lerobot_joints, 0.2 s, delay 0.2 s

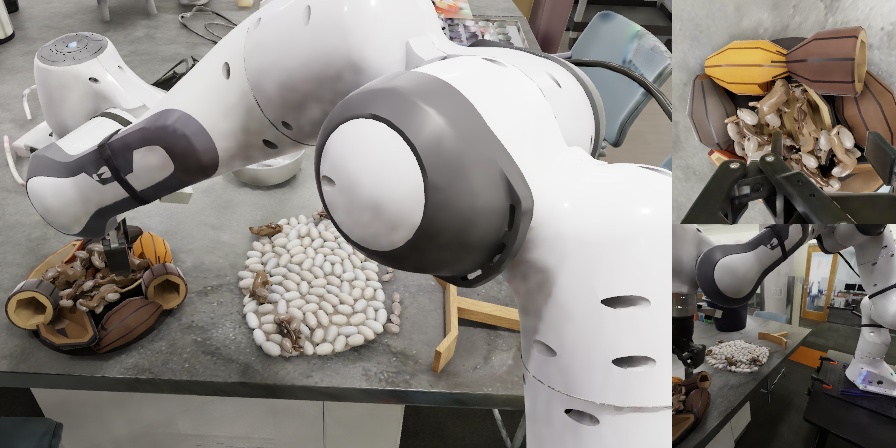R joints 21 28 28 -99 -21 135 -52, 505 502 123, 17 12 -98, -93 -31 -20, 67. Camera -124 199 717, 76 -1 -65, 0 -100 1
{"j1.pos": 21.1, "j2.pos": 28.2, "j3.pos": 27.6, "j4.pos": -99.2, "j5.pos": -20.9, "j6.pos": 134.8, "j7.pos": -52.1, "grip.pos": 75}

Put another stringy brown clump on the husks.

{"j1.pos": 9.3, "j2.pos": -1.2, "j3.pos": 29.1, "j4.pos": -139.8, "j5.pos": -8.1, "j6.pos": 154.4, "j7.pos": -64.4, "grip.pos": 96}
